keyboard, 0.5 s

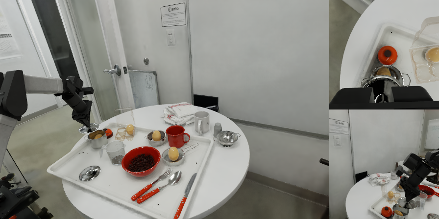R -427 414 773, 3 86 51, 100 0 -7, 2. Camera 560, -5 43 90, 99 12 0

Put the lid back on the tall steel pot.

> d1 x2
